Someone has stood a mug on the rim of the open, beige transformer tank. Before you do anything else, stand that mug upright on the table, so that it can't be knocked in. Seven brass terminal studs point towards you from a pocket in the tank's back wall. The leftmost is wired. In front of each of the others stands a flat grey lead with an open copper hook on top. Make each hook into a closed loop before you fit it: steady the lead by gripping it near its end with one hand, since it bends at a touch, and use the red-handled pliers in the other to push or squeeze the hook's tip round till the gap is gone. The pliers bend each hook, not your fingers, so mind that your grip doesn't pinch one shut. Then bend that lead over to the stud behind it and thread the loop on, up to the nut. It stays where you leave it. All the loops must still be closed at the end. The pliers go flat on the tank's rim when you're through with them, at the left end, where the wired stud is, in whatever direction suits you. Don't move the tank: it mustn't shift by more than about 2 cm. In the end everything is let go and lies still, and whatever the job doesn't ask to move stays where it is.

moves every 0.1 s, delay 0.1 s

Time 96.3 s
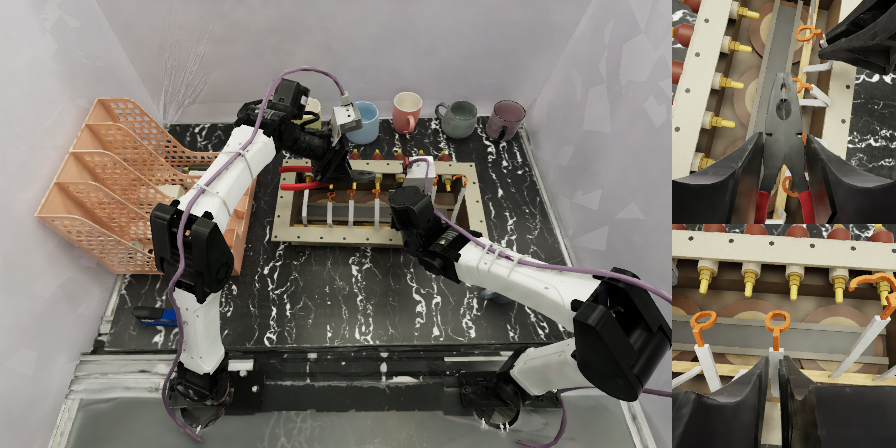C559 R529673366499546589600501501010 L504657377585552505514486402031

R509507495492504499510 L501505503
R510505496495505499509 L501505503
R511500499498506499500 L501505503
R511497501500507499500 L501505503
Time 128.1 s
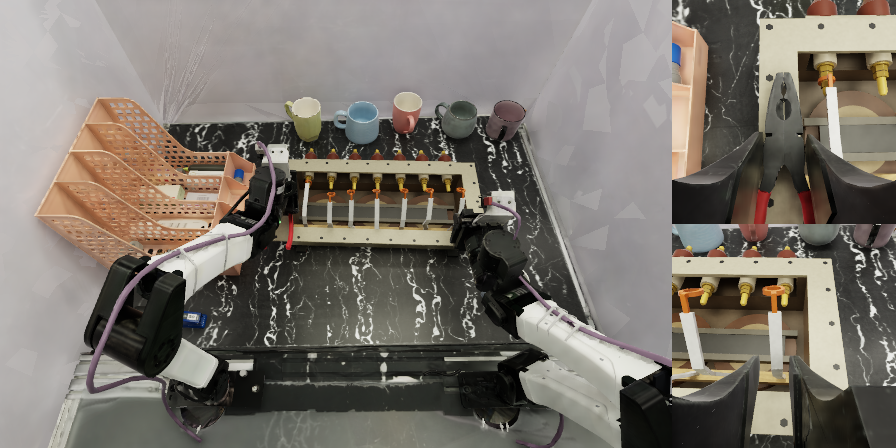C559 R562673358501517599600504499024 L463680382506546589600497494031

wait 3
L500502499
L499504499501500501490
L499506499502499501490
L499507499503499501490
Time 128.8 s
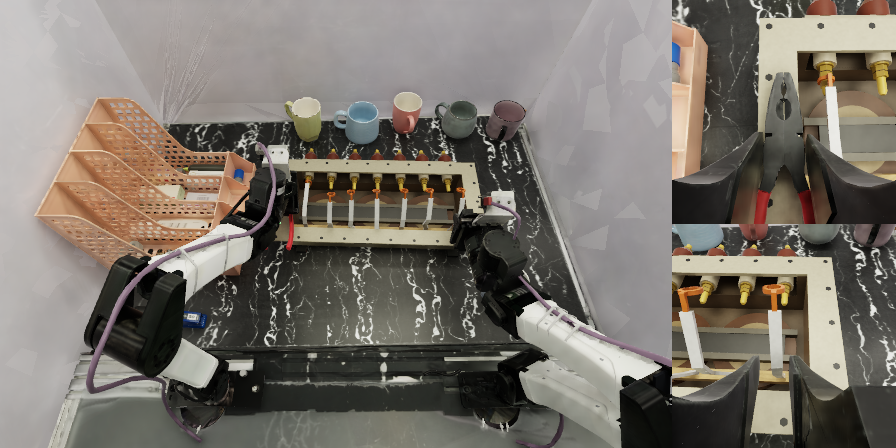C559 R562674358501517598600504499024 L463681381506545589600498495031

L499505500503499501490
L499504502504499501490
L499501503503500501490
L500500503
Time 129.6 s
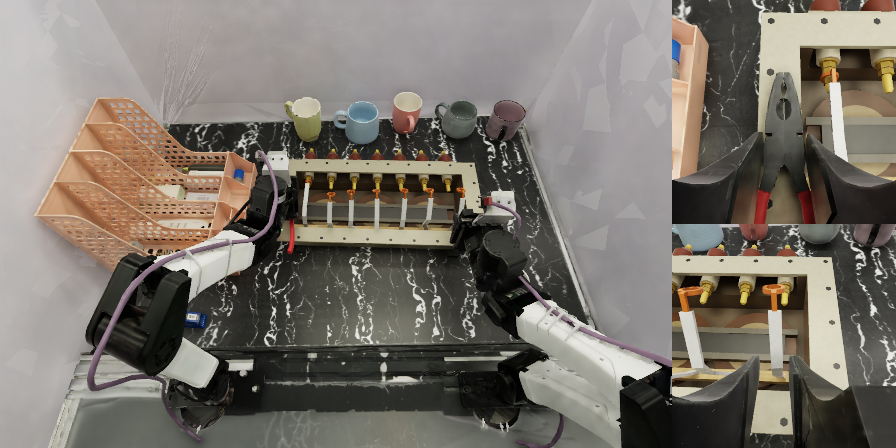C559 R562674358501517598600504499024 L462683381505542590600497496031

hold
L500502500
L500502500
L500502500
L500502500
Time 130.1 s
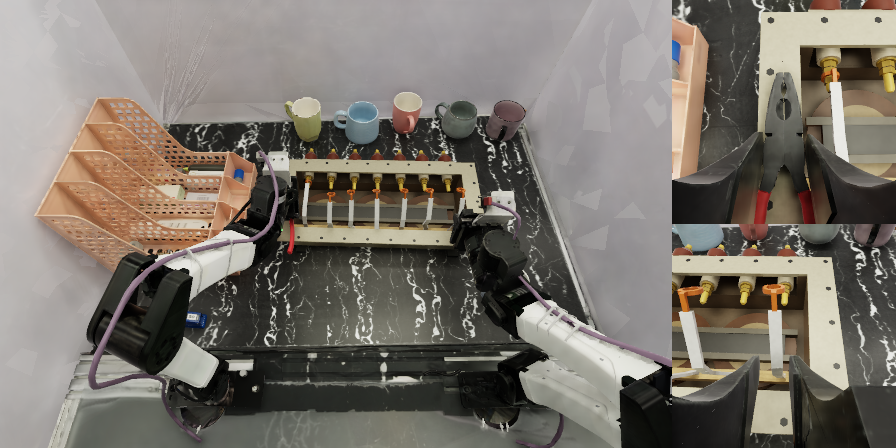C559 R562674358501517598600504499024 L462683381505543590600498495031

L500502500500500501517
L500501500500500500517
L500501500500500500516
L499507496497500501500
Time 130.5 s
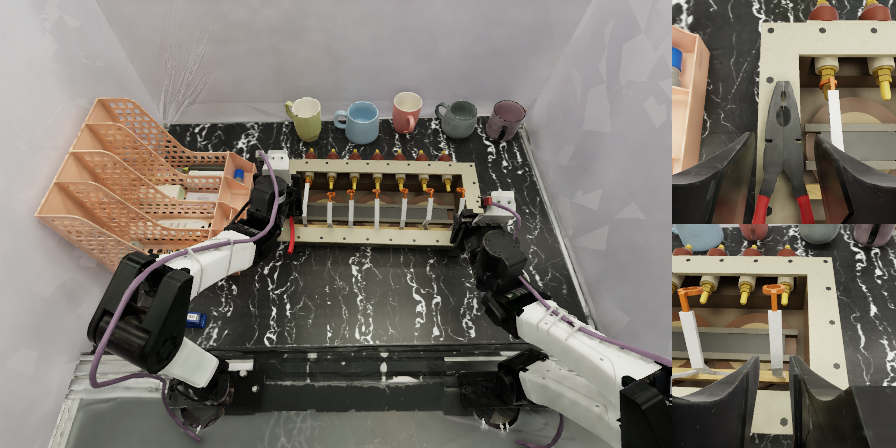C559 R562674358501517598600504499024 L463680383505537593600497495047

L498512493495500502500
L498513493494500503500
L498513493494500503500
L498506493494500502500
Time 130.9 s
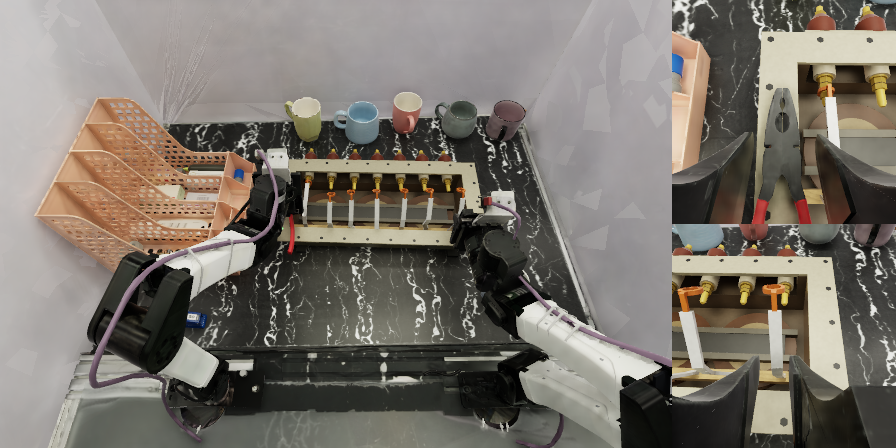C559 R562674358501517598600504499024 L463681383505539592600498496047

L498496494495500502500
L500479489
L503460486501500500500
L507451476505500499490
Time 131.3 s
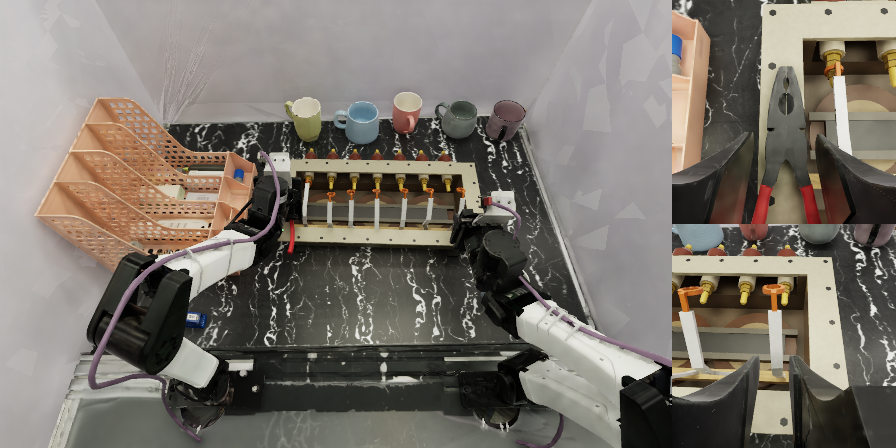C559 R562674358501517598600504499024 L463679379504544590600500495046

L509454468506500498490
L507468465504499498493
L506484461502498499492
L505496457501497500492
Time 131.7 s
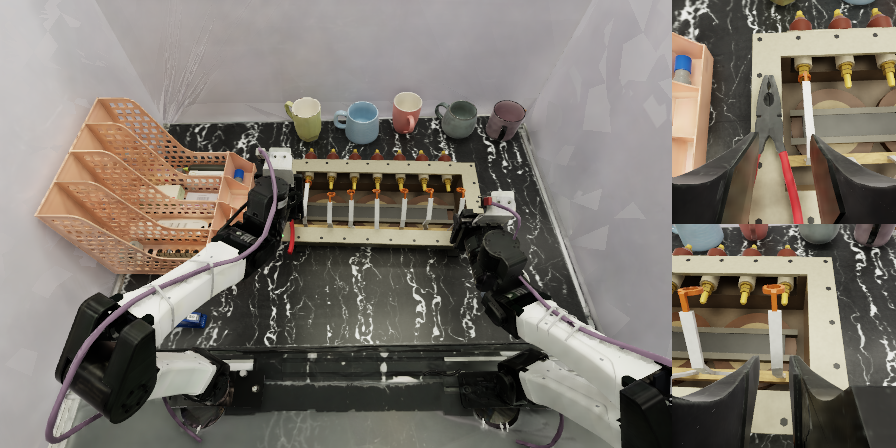C559 R562674358501517598600504499024 L467667369508536593600500492034

L505500459501497500494
L512501465506497498500
L518502472511497496500
L528510481517498495500
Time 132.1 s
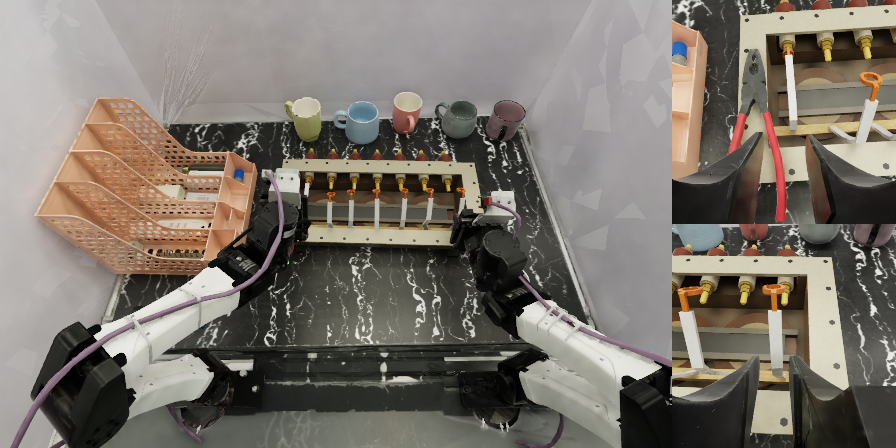C559 R562674358501517598600504499024 L474669356510532594599502489031

L531509490520498493500
L525501501520496491500
L521495507519496491500
L518489509519497490500
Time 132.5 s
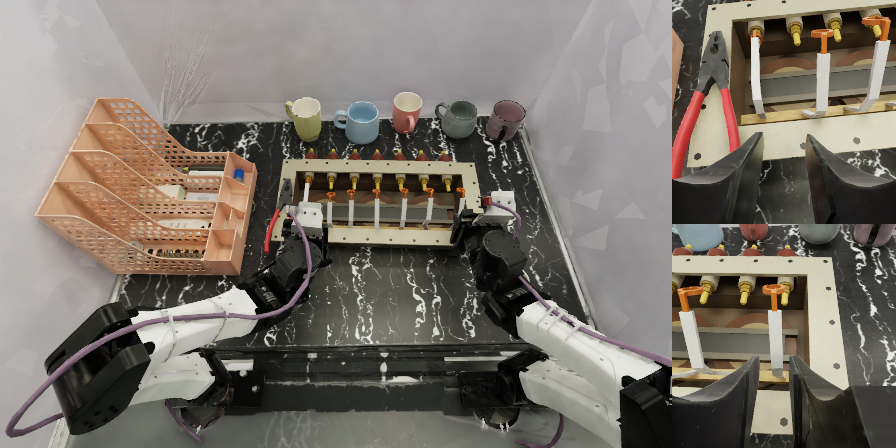C559 R562674358501517598600504499024 L482675353512521597599502487031

L517490508517498491500
L513492506513499493500
L509491508510499494500
L506490509508499494500
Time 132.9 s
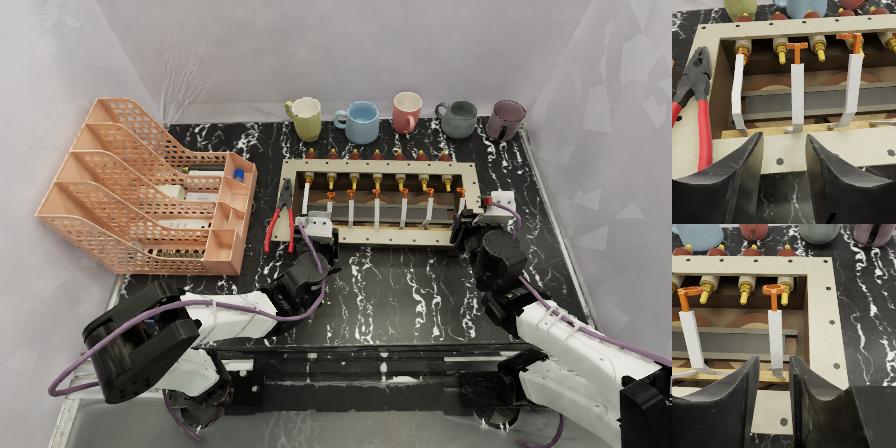C559 R562674358501517598600504499024 L487675355512509599599498488031

L505495509506499496500
L504499509504500497500
L504498508503500498500
L504496509503500498500
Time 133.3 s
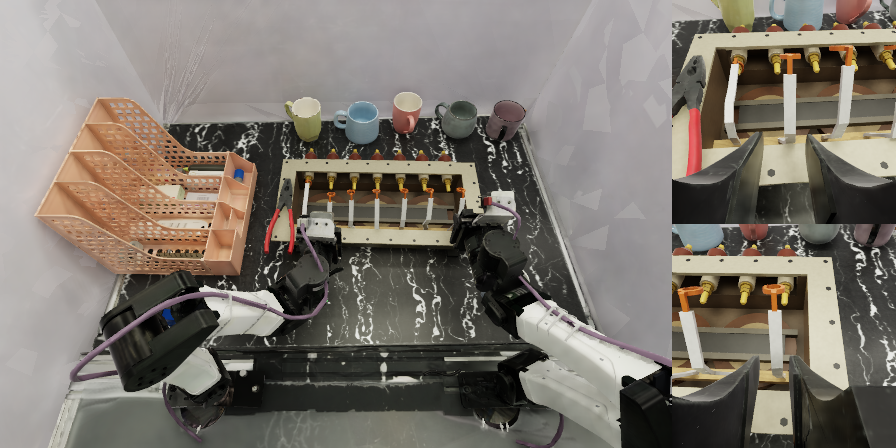C559 R562674358501517598600504499024 L488675357512505599599497488031

L504496511503500498500
L504496510502500498500
L503495509
L503493507502501497500
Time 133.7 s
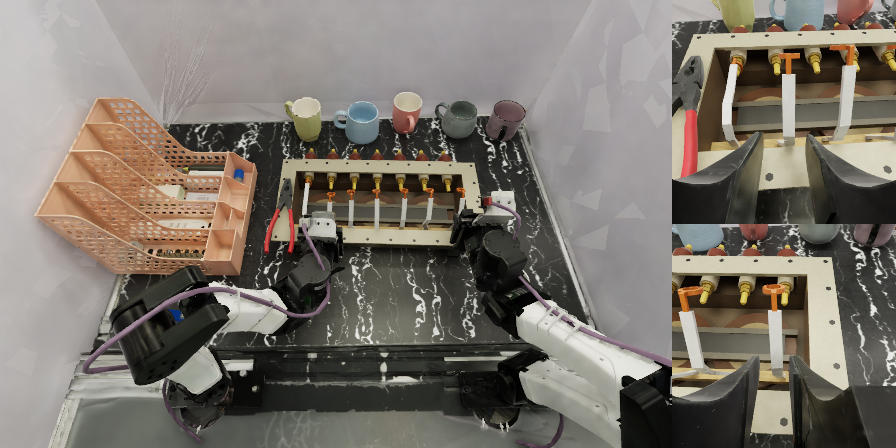C559 R562674358501517598600504499024 L488676358511505599599497489031

L503493506502501498500
L502494506
L503494506
L503495505
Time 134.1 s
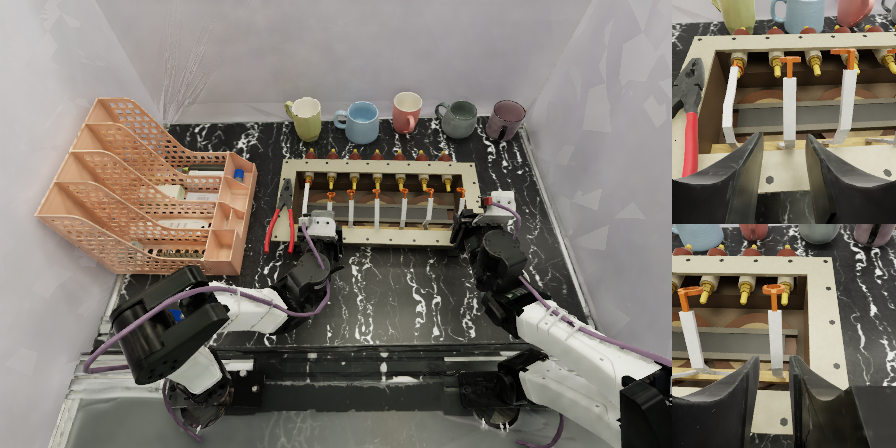C559 R562674358501517598600504499024 L488675359511503599599496489031

L503497503
L503499501
hold
hold
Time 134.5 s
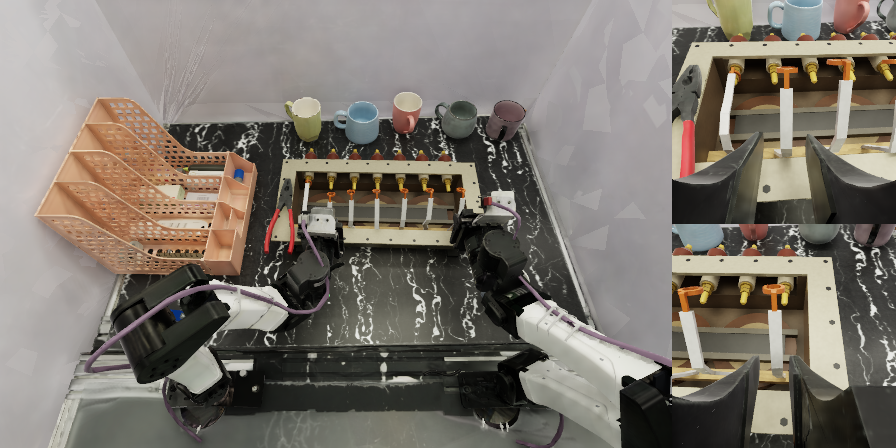C559 R562674358501517598600504499024 L489674359512503599599495488031

hold
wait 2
R500500501504499500500 L500500503
R500500503508497499500 L501498507499500501500
R501501506511496499500 L501499512
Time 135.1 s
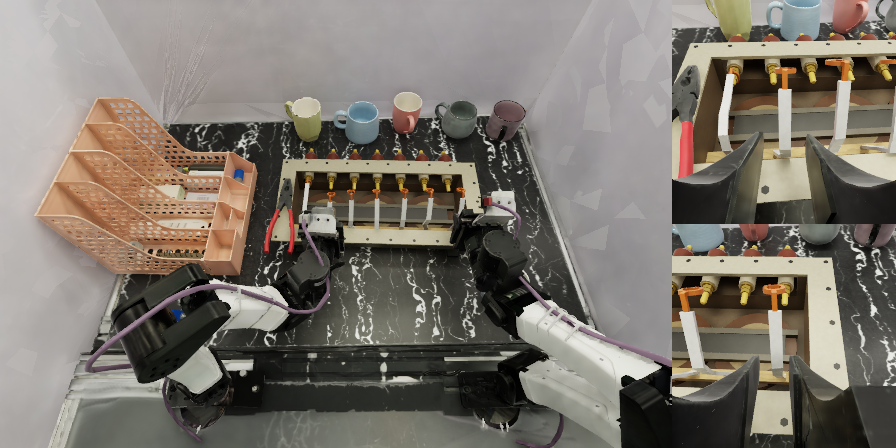C559 R562674358500516599600504500024 L489674360512502599599495488031

R501498510514496499500 L502500514
R501490510514497500500 L501505510498501502500
R499483512513497500500 L502508507497501503500
R499479512511498500500 L502507506497501503500
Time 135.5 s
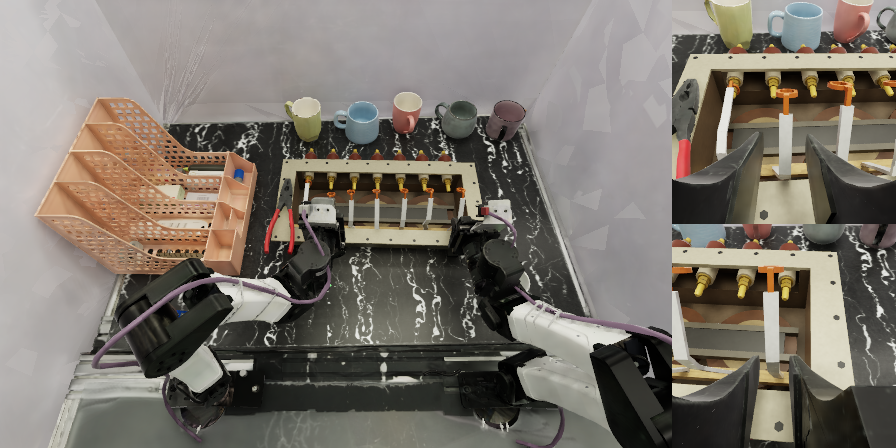C559 R562678360497510599600504503024 L490673364512502599599495488031

R499482513508499500500 L502506507498501502500
R499486511505499499500 L501506505498501502500
R499486512505499499500 L500507502498501502500
R500484514505500500500 L501504500
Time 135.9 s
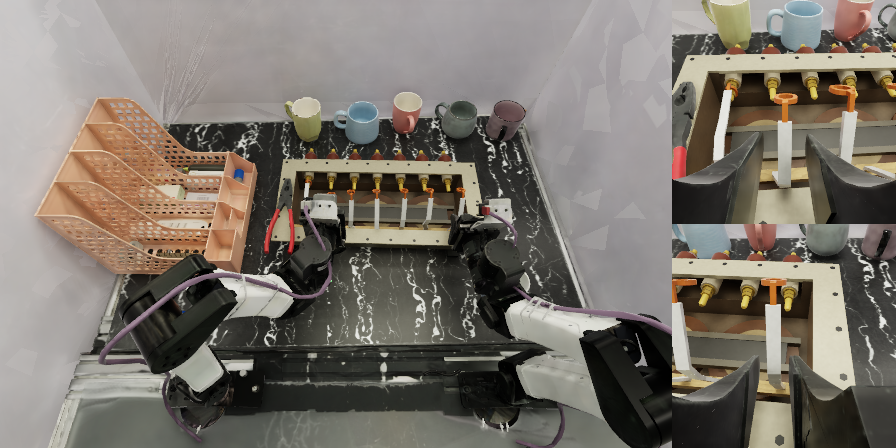C559 R562678361496509600600504504024 L490673366512503599599495488031

R499483516505500500500 L500503500
R499483514505500500500 L500503500
R499483511506500500500 L500504500
R500484509506500500500 L500503500
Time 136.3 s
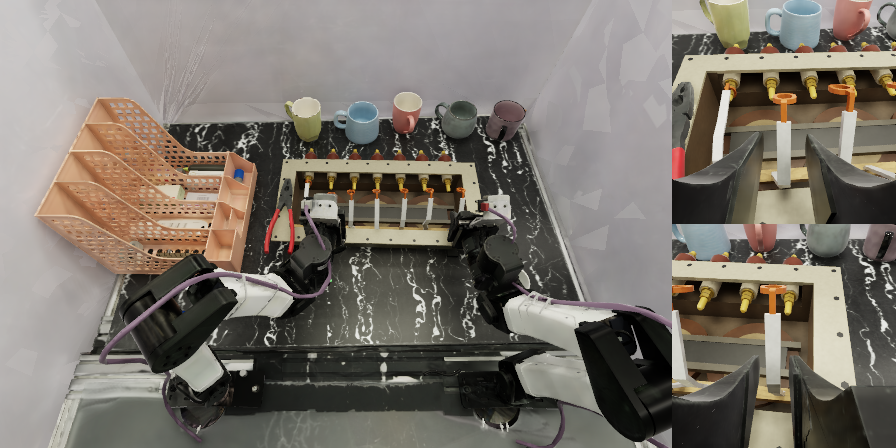C559 R562678363496508600600504504024 L490673366513503599599495487031

R500485508505500500500 L500503500
R500485507505500500476 L500502500499500501469
R500485507505500499476 L500501500499500500469
R500486507504500499485 L500500500500500500480
